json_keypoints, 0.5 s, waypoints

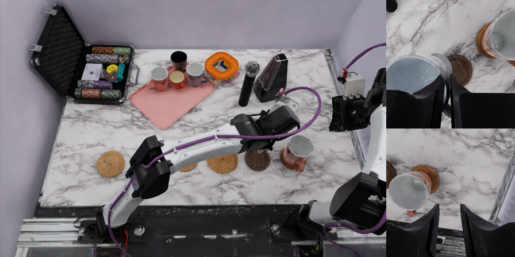R 267 -395 199, 48 10 -87, 18 -98 -1, 30. L 260 -185 156, 59 -42 -69, -61 -79 -5, 9. Camera -165 47 947, 49 -1 -87, -1 -100 0
{"right": {"points": [209.7, -407.5, 303.5, 262.4, -371.0, 199.1, 271.4, -419.8, 198.3]}, "left": {"points": [188.7, -135.2, 238.6, 250.8, -196.7, 155.2, 268.4, -174.2, 156.6]}}

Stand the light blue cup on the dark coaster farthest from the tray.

{"right": {"points": [209.7, -407.5, 303.5, 262.3, -371.0, 199.0, 271.3, -420.4, 198.3]}, "left": {"points": [161.4, -172.5, 216.2, 225.6, -225.4, 129.2, 238.0, -209.9, 131.1]}}
